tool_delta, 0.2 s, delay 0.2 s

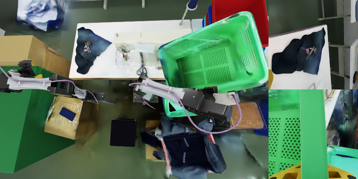R 366 568 99, 74 45 49, 35 36 -87, 11. L -679 625 266, -12 58 81, 13 -80 59, 93. Camera 952, -7 98 19, 100 7 0

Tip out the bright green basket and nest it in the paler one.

R419619552497481513489 L500500500
